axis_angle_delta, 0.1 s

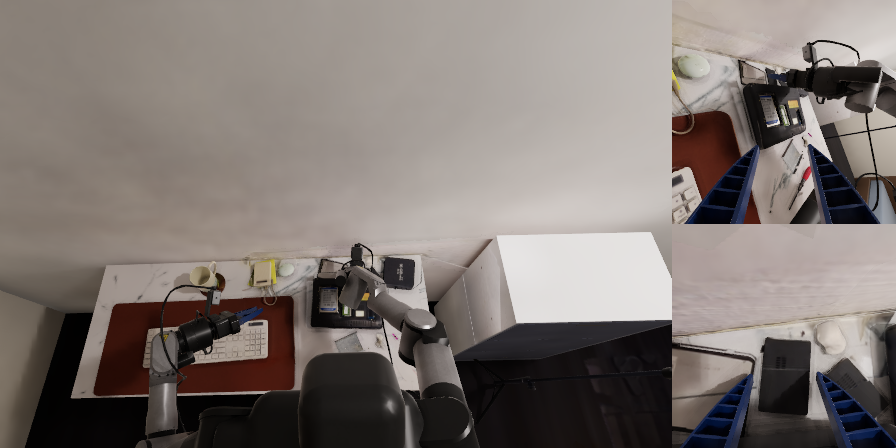R 535 -85 23, 52 -5 -85, -10 -100 0, 61. L 342 245 214, 44 -81 -38, -31 -53 79, 46. Camera 53 -17 1366, 46 0 -89, -3 -100 -2

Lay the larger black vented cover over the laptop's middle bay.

right position: 0.0 -0.2 -0.7; rotation: -0.03 0.60 -0.80 0.3; gripper: 6.0
left position: 0.0 0.0 0.0; rotation: -0.16 -0.68 0.72 0.1; gripper: 4.5
